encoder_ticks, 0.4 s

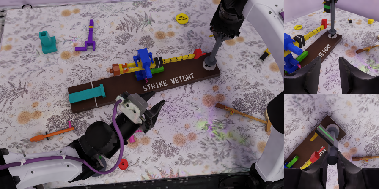R joints 13 110 112 -71 21 43, 416 -244 195, 41 -27 -87, -54 -84 0, 16. L joints -62 85 24 65 -14 1, 232 -33 180, 67 -73 9, -74 -67 0, 30. Camera -47 19 813, 42 -2 -91, -7 -100 -1
2200,3301,3321,1245,2282,2532,16,1338,3012,2320,2793,1887,2061,30

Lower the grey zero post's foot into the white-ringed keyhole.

2201,3294,3280,1277,2282,2536,0,1340,3012,2320,2789,1891,2058,31
